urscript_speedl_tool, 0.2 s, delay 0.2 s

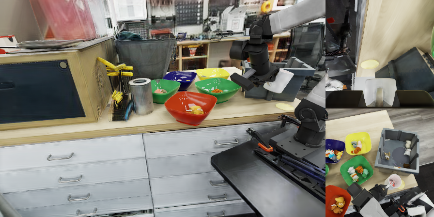R 437 229 629, 47 82 32, -35 -16 92, 10. Camera 386, -3 48 88, 100 6 0

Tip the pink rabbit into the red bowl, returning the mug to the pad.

speedl(in_tool([0.096, 0.050, -0.085, 0.01, 0.33, 0.24]), a=5)
rq_move(255)
